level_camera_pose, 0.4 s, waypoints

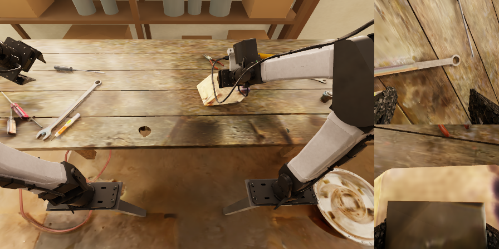R 176 474 533, -12 72 68, 98 0 17, 70. L -483 346 428, -14 83 55, 47 -43 77, 65. Camera 555, 1 84 54, 100 -1 0
R544618383488572568598500517070 L379587357486583555547457577065

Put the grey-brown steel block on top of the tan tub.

R544620384489571569599500516029 L379587357486582555547457577066
